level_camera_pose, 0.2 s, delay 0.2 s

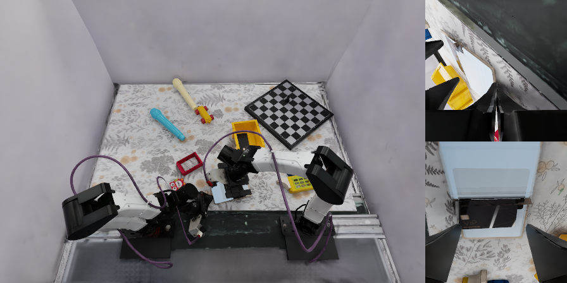R 96 918 363, -24 97 -3, -24 -3 97, 92. L -13 942 306, 73 67 12, -66 74 -10, 0. Camera 953, 0 85 53, 100 1 0
R524730341476597497476497597092 L497736327573567512434574490000

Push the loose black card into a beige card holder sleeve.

R523730339472596492473500596092 L497736326573568511433574490000
